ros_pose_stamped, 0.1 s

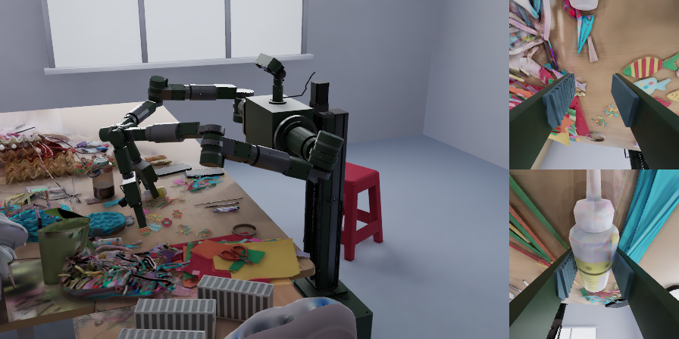R 550 -127 24, -35 -9 -93, 25 -97 0, 38. L 653 222 75, -18 17 -97, -14 -98 -14, 43. Base. Head 0 49. Camera 900 1839 835, -35 -87 -34, -93 37 0
right_pose: {position: {x: 0.5496, y: -0.1268, z: 0.0236}, orientation: {x: 0.975, y: 0.125, z: -0.181, w: 0.022}}
right_gripper: {position: 0.0382}
left_pose: {position: {x: 0.6530, y: 0.2224, z: 0.0751}, orientation: {x: -0.990, y: 0.065, z: 0.096, w: 0.078}}
left_gripper: {position: 0.0429}
base: {forward: 0.0000, left: 0.0000, turn_left: 0.000}
head: {pan: 0.000, tilt: 0.849}

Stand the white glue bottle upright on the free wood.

right_pose: {position: {x: 0.5464, y: -0.1264, z: 0.0382}, orientation: {x: 0.976, y: 0.124, z: -0.180, w: 0.022}}
right_gripper: {position: 0.0263}
left_pose: {position: {x: 0.6532, y: 0.2226, z: 0.0753}, orientation: {x: -0.990, y: 0.065, z: 0.096, w: 0.078}}
left_gripper: {position: 0.0425}
base: {forward: -0.0001, left: 0.0001, turn_left: 0.000}
